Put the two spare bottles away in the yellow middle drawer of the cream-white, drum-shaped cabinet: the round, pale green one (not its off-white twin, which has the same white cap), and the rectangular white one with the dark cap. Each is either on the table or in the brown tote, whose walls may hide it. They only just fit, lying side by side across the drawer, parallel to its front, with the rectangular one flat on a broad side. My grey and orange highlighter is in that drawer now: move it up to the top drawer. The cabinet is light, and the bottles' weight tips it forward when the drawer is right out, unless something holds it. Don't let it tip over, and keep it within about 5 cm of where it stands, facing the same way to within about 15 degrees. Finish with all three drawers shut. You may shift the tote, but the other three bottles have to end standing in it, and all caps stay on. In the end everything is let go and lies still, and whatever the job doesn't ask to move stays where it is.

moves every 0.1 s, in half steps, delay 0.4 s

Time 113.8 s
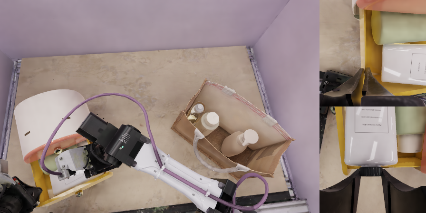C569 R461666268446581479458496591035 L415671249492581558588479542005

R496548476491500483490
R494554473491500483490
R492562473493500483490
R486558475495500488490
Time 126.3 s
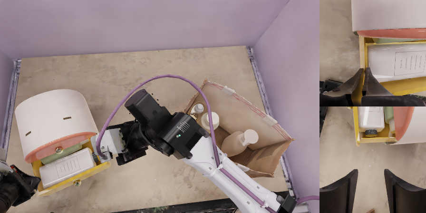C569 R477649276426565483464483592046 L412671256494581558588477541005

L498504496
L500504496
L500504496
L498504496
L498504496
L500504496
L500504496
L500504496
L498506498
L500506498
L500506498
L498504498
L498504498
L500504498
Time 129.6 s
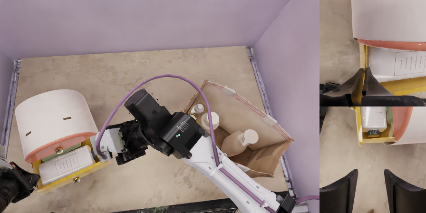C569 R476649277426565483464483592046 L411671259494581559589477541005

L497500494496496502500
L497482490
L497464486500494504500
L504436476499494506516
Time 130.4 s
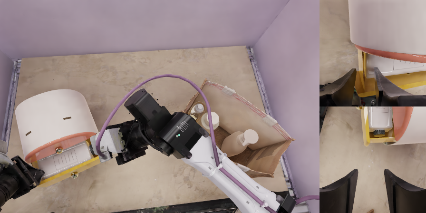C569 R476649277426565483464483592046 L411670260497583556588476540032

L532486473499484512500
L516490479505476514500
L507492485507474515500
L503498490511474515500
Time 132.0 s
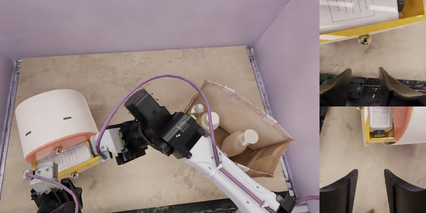C569 R476649277426565483464483592046 L441670248494577564597488523045

L465482585533486511500
L464472589535494513500
L464466593537498515500
L464468593535500517500
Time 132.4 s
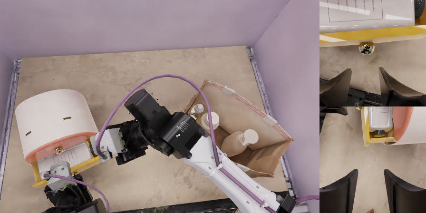C569 R476649277426565483464483592046 L440679252474571565593500537045

L464470591531500519500
L464468589531500517500
L469470588527500514500
L474474576523500512500
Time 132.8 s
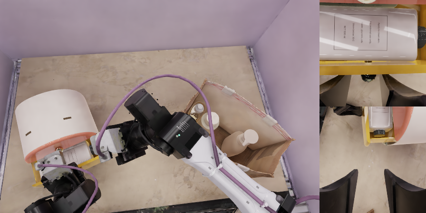C569 R476649277426565483464483592046 L436679261471567568591497542045

L478478568519502510500
L486484547513502509500
L490492527509502509500
L493492515507500509500
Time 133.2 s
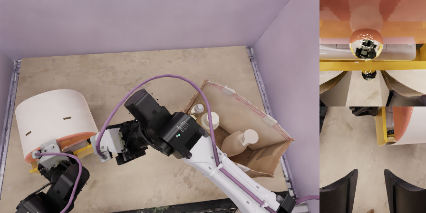C569 R476649277426565483464483592046 L431679271468561573591498542045

L489492511507498507500
L487490511509494507500
L487488511510494505500
L485488511510492505500
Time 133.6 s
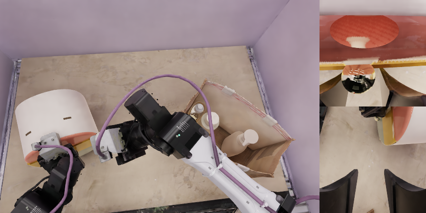C569 R476649277426565483464483592046 L431678276470559575592498539045

L485488511510492505500
L485488511510492505500
L485488509510492505500
L485488507508492505500
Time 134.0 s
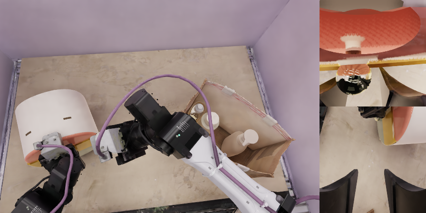C569 R476649277426565483464483592046 L431679276471559575593499537045

L488490505506494504500
L492492503504494504500
L492492503504496504500
L492492503504496504500
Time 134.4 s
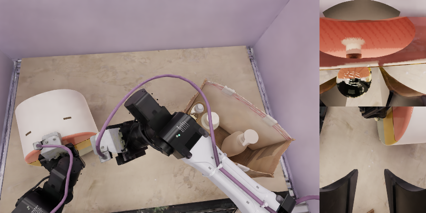C569 R476649277426565483464483592046 L431678277470557576593499538045

L501490486502498502500
L513490469500502500500
L527484446
L536484427494504496500
L535486421490502495500
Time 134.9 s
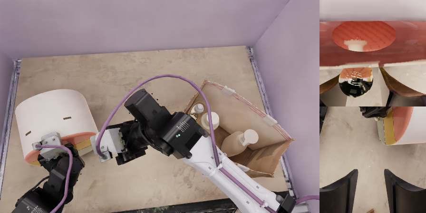C569 R476649277426565483464483592046 L430678277469557576592499539045

L525486422488496495500
L513494423486492499500
L506494424486492501500
L500496430488492501500
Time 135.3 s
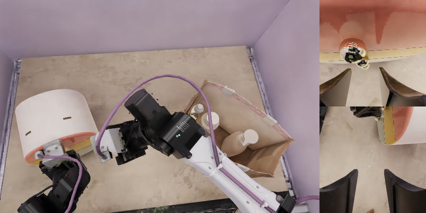C569 R476649277426565483464483592046 L434674272470552580593499536045

L493496435488490501500
L482496450490490501500
L477498464490490503500
L474500474490492505500
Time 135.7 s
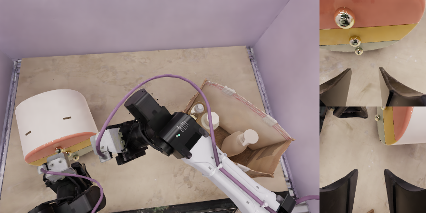C569 R476649277426565483464483592046 L441671264473552581594497534045

L478500478488494505500
L484500481488496505500
L486500481488498505500
L488504481487500507500
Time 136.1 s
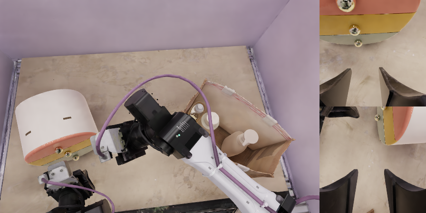C569 R476649277426565483464483592046 L442671260472553580593494536045

L488508481487500507500
L489510483487500507500
L493508487492500503500
L497504494
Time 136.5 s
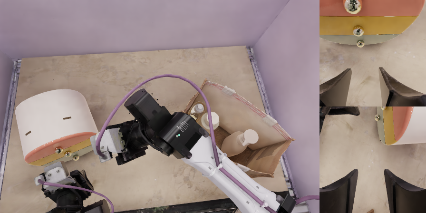C569 R476649277426565483464483592046 L441669259470553580592494538045

hold
hold
hold
hold
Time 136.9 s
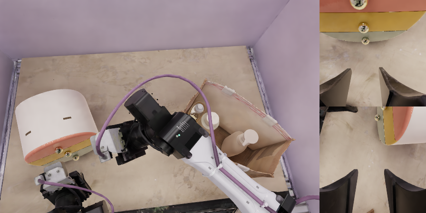C569 R476649277426565483464483592046 L440670257468555577592499539045

hold
hold
hold
hold
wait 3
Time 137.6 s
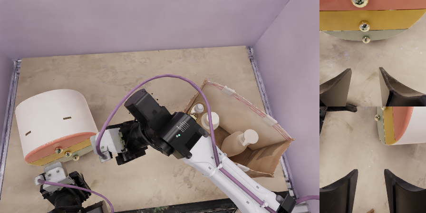C569 R476649277426565483464483592046 L439671257468556577592499539045

hold
hold
hold
hold
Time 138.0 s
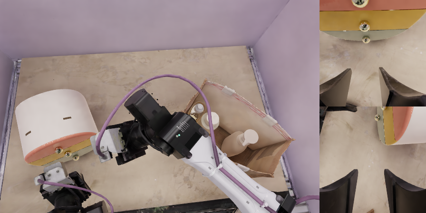C569 R476649277426565483464483592046 L439670257469556577592499539045

done
